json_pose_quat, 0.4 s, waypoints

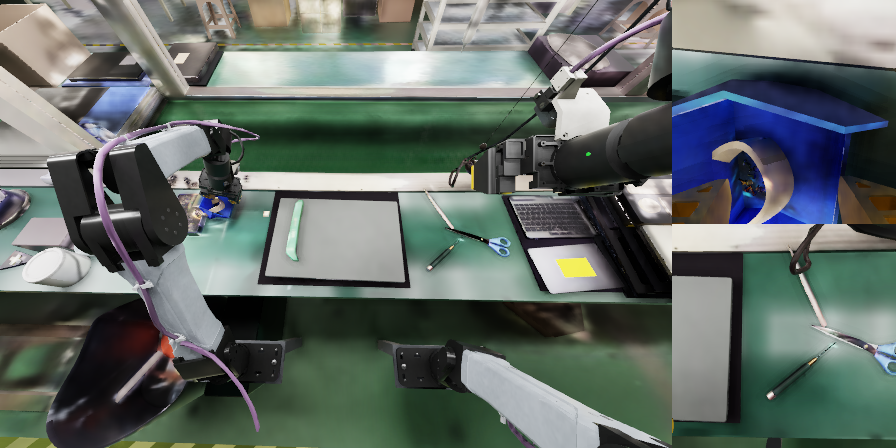R 281 -268 303, 46 2 -89, 2 -100 -2, 93. L 423 363 35, -1 38 -93, 0 -93 -38, 45. Camera 68 -3 561, 45 3 -89, 2 -100 -2
{"right": {"position": [0.281, -0.268, 0.303], "rotation": [0.009, -0.972, -0.006, -0.236], "gripper": 0.093}, "left": {"position": [0.423, 0.363, 0.035], "rotation": [0.192, -0.981, -0.002, 0.002], "gripper": 0.045}}

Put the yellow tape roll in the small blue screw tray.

{"left": {"position": [0.413, 0.361, 0.106], "rotation": [0.201, -0.977, -0.017, -0.068], "gripper": 0.044}}
